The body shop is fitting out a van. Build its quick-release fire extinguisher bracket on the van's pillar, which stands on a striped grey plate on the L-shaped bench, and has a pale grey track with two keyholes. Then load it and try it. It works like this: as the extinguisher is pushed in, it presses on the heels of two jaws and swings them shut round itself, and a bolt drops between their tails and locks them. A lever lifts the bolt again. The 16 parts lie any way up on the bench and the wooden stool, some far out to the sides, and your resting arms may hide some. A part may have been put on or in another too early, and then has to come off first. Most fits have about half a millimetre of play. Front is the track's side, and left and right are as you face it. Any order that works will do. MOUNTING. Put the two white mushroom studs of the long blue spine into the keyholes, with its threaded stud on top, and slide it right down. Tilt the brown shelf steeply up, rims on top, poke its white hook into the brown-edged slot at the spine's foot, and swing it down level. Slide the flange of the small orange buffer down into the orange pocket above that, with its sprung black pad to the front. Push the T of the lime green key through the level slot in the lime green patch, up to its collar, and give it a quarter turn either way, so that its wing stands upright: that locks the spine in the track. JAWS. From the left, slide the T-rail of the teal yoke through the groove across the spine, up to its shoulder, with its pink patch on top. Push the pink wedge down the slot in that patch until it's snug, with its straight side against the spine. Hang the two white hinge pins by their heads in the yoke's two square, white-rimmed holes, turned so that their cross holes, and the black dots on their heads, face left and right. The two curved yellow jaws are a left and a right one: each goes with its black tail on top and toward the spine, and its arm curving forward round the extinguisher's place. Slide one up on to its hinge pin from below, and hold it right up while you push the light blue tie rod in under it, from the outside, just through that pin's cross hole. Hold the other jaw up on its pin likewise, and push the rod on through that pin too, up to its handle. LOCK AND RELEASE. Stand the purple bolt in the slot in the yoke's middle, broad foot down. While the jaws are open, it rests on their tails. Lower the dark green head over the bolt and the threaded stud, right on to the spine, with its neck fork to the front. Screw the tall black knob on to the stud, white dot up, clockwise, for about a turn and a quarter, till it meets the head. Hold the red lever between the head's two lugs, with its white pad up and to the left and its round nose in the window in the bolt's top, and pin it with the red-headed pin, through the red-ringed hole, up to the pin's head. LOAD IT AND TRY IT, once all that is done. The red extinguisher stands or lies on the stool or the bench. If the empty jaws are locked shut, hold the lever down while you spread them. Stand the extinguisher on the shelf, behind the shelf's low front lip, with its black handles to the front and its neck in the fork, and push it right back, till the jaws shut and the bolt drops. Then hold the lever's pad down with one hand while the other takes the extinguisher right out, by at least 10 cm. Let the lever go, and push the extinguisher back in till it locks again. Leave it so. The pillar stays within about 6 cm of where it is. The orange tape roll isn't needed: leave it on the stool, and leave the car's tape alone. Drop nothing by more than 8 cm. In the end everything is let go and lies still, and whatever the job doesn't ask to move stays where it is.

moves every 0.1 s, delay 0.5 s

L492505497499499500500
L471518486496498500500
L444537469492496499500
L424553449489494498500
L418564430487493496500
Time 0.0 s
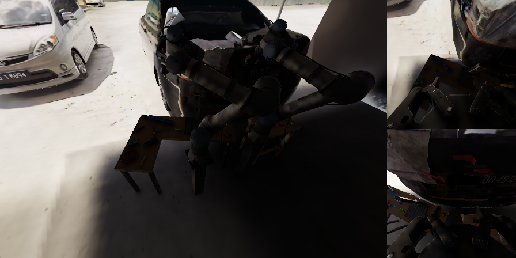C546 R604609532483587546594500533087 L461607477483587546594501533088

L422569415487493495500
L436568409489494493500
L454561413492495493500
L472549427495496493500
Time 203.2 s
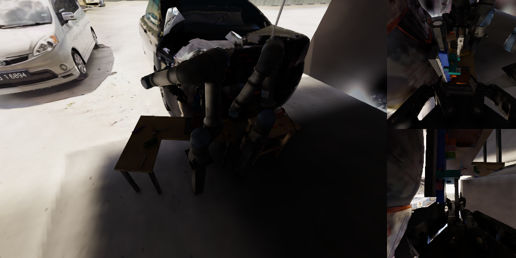C546 R511656494403526503498504400016 L484668498572570503504501400072

R500503500
R500504500
R501503500
R501503500
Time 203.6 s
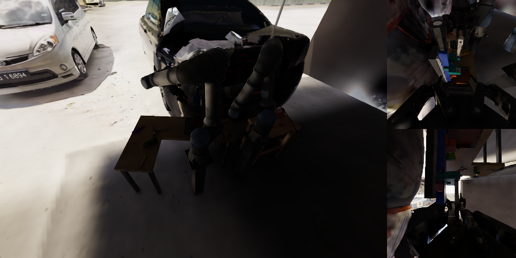C546 R511657494404526503498504400016 L484668498572570503504501400072

R501503500
R500503500
R500503500
R500503500
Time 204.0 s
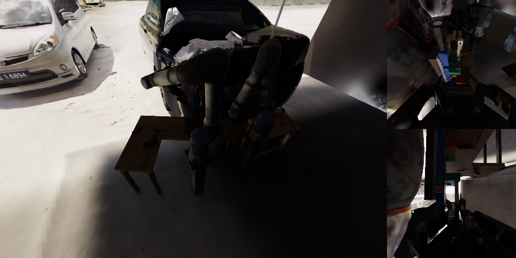C546 R511658494404526503498504400016 L484668498572570503504501400072

R501503500
R501503500
R501503500
R500503500
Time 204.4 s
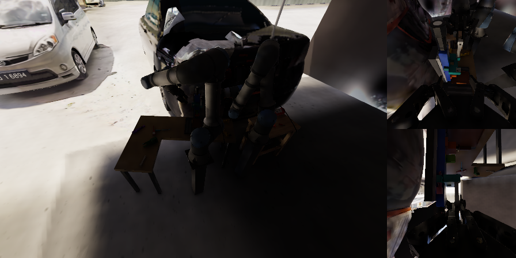C546 R511659494404526503498504400016 L484668498572570503504501400072

R500503500
R500503500
R501503500
R501504500
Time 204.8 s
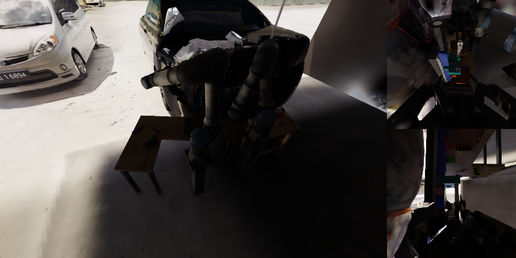C546 R511660494404526503498504400016 L484668498572570503504501400072

R501504500
R500503500
R500503500
R500503500
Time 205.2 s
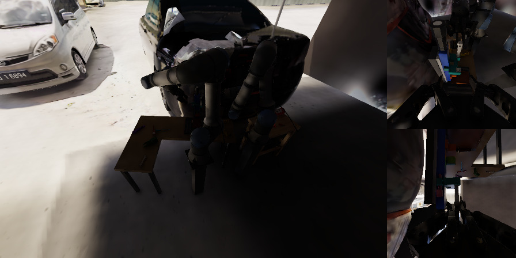C546 R511660494404526503498504400016 L484668498572570503504501400072

R500503500
R500503500
R500503500
R500503500
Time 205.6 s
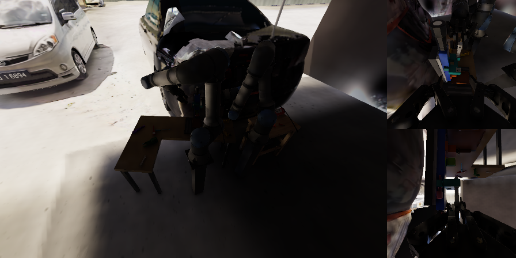C546 R511662494404526503498504400016 L484668498572570503504501400072

R501503500
R501503500
R501503500
R500503500
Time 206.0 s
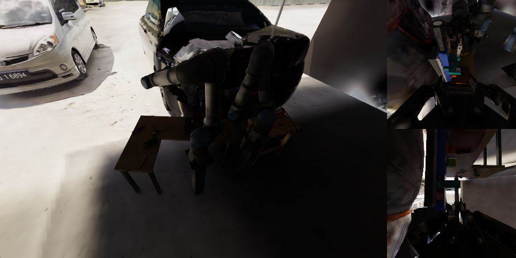C546 R511663494404526503498504400016 L484668498572570503504501400072

R500503500
R500503500
R500503500
R500503500
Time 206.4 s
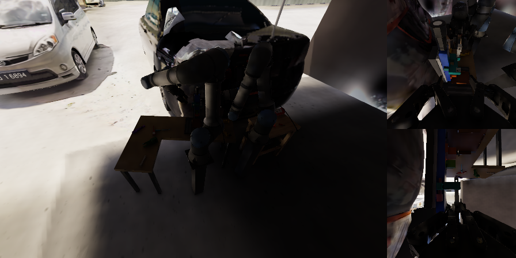C546 R511663494404526503498504400016 L484668498572570503504501400072

R500503500
R500503500
R500503500
R500503500
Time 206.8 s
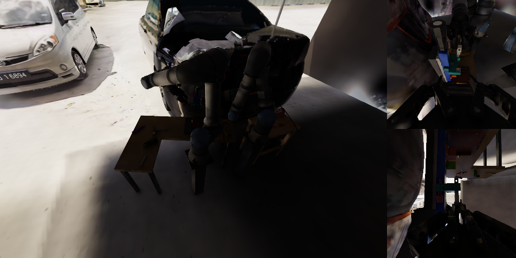C546 R511665494404526503498504400016 L484668498572570503504501400072

R500503500
R500503500
R501502500
R501502500
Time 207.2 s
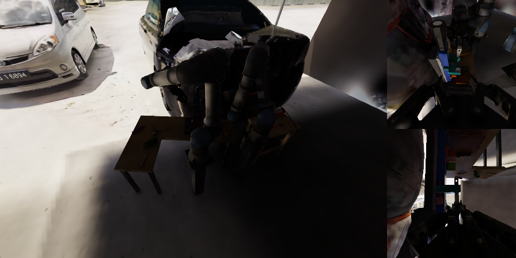C546 R511665494404526503498504400016 L484668498572570503504501400072

hold
R500503500
R500503500
R500503500
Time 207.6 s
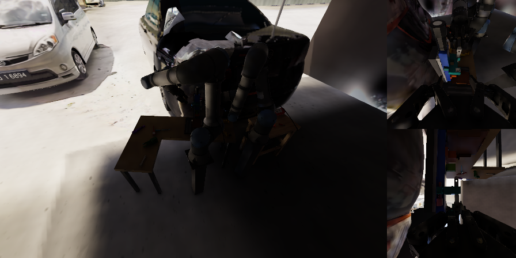C546 R511666494404526503498504400016 L484668498572570503504501400072

R500502500
R500502500
hold
R500502500
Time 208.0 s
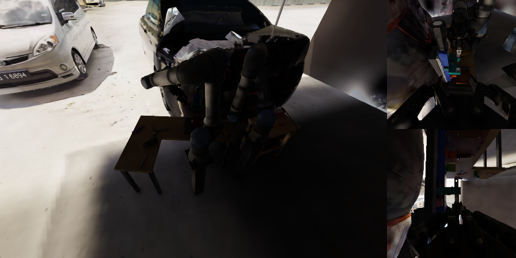C546 R511667495404526503498504400016 L484668498572570503504501400072

R500503500
R500503500
R500503500
R500503500
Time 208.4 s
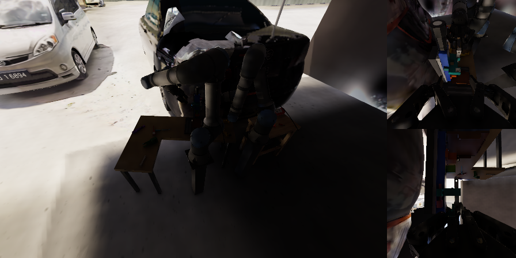C546 R511668495404526503498504400016 L484668498572570503504501400072

R500503500
R501503500
R501503500
R500503500
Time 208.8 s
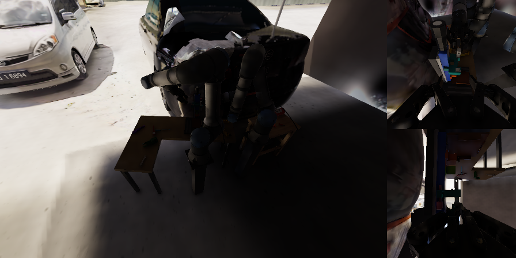C546 R511669495404526503498504400016 L484668498572570503504501400072

R500504500
R500503500
R500503500
R500503500
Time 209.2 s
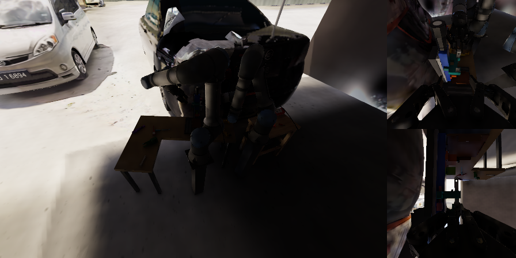C546 R511670495403526503498504400016 L484668498572570503504501400072

R500503500
R500502500
R500502500
hold
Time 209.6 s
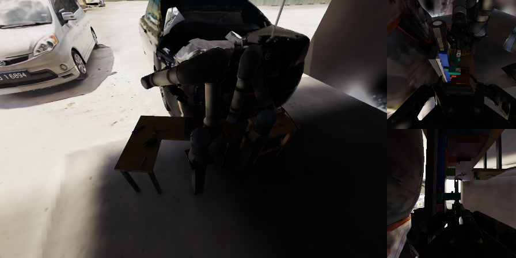C546 R511671495404526503498504400016 L484668498572570503504501400072

R500502500
R500502500
R500502500
hold
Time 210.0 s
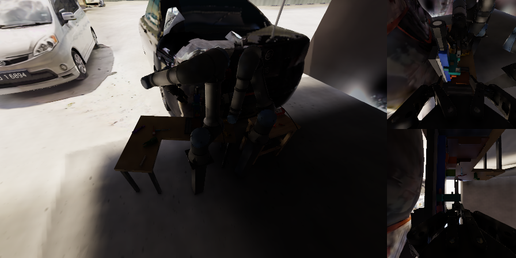C546 R511672495404526503498504400016 L484668498572570503504501400072

hold
hold
hold
hold
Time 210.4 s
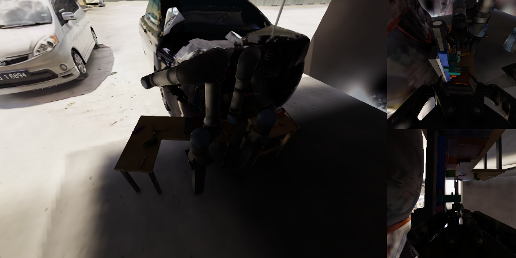C546 R511672495403526503498504400016 L484668498572570503504501400072

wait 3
R501502500499500500526
R501502500499500500526
R501502500499500499526
R500500501500500500517
R500499501500500500506
hold
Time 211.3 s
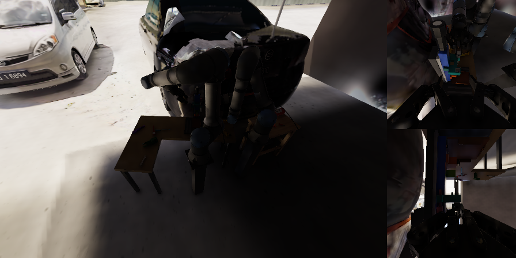C546 R511672495403526503498504400016 L484668498572570503504501400072

hold
hold
hold
hold
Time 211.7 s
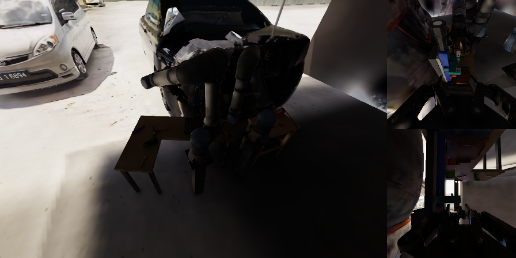C546 R511672495404526503498503400041 L484668498572570503504501400072

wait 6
R514496500
R539488499
R549485497
R532490498
R509497499
hold
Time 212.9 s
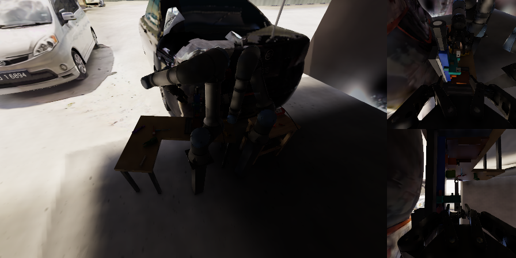C546 R511672495404526503498503400041 L484668498572570503504501400072

hold
hold
L497502500
L487505498500497499500
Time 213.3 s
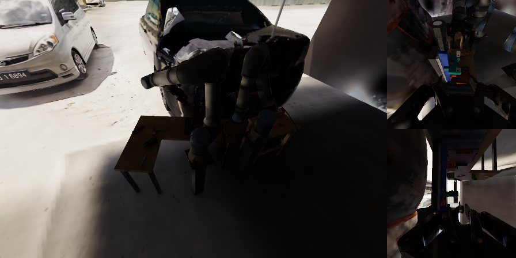C546 R524668494404526503498503400041 L484668498572570503504501400072

L471509496500493498500
L454514493500489496500
L440519488500487495500
L428523481500484494500
L419527471500482493500
L413531461501479492500
L410535450502477492500
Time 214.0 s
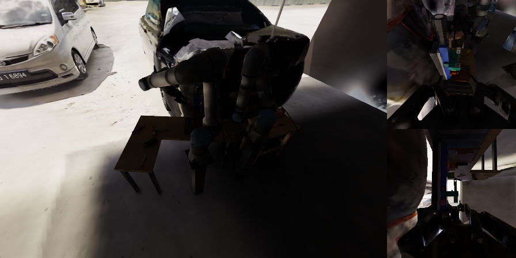C546 R524668494404526503498503400041 L478670497572569507509500400072

L411537438503475492500
L414540426504474492500
L420541416505473492500
L429542408506473493500
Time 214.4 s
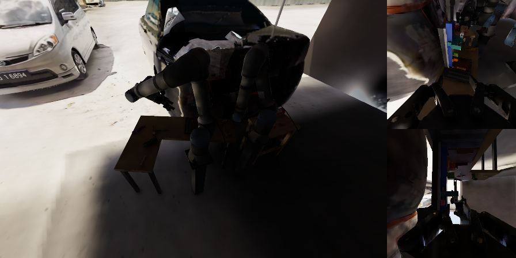C546 R524668494404526503498503400041 L451679489575563522529499404072

L439543402507473493500
L451543398507473494500
L463542398507473495500
L475540401507474496500
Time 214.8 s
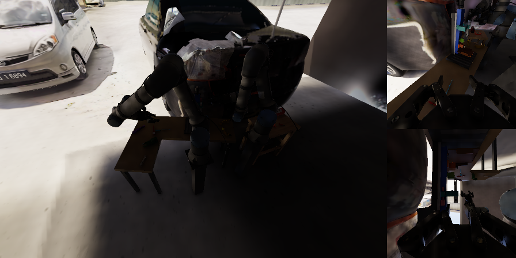C546 R524668494404526503498503400041 L420693466570554547557498418072

L485538407508476497500
L494536415508478497500
L500532425507480498500
L505527436506483499500
